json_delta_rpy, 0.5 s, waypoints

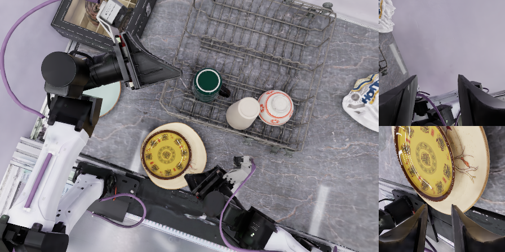R 100 58 84, 43 59 -68, -22 -67 -71, 26. L 298 165 369, 54 -84 10, -32 -10 94, 44. Camera 149 86 878, 11 4 -99, 32 -95 0

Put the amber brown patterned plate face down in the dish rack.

{"right": {"position": {"x": 4.9, "y": 5.2, "z": 8.5}, "rotation": {"roll": 2.5, "pitch": -0.5, "yaw": -2.2}, "grip": 0.30}, "left": {"position": {"x": 0.0, "y": 0.0, "z": -0.1}, "rotation": {"roll": 0.0, "pitch": -0.1, "yaw": 0.0}}}
